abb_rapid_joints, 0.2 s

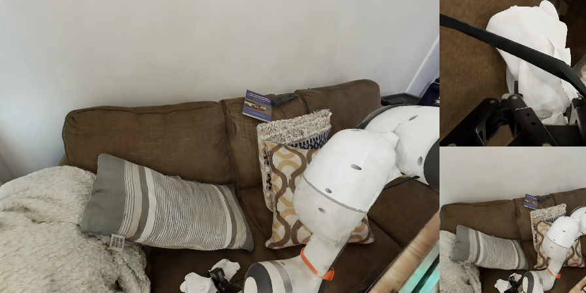R joints 49 78 15 -87 -116 127 -118, 378 513 222, 75 5 -66, 66 4 75, 41. Camera 144 674 947, 69 -45 -57, -51 -86 5
MoveAbsJ [49.4,78.1,15.4,-87.1,-115.8,127.1,-117.8], vmax, fine, tool0;
g_MoveTo 41.1;

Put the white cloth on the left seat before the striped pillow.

MoveAbsJ [49.2,77.9,15.4,-87.3,-115.8,127.2,-117.7], vmax, fine, tool0;
g_MoveTo 2.6;
